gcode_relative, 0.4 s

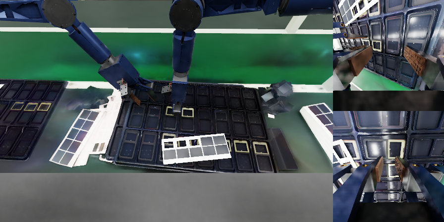R 342 -33 79, 0 0 -100, 99 -12 0, 25. L 362 78 106, -7 -47 -88, 8 87 -48, 63. Base. Head 0 57. Camera 22 2 559, 55 1 -84, 0 -100 -1

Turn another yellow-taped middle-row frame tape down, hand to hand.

T1 G91 G1 X-1.4 Y8.6 Z-3.1 A0.0 B0.0 C0.0 S26.3
T2 G91 G1 X0.4 Y6.0 Z4.0 A-4.4 B1.9 C-0.3 S65.5
M100 (base) 0.0 0.0 0.1
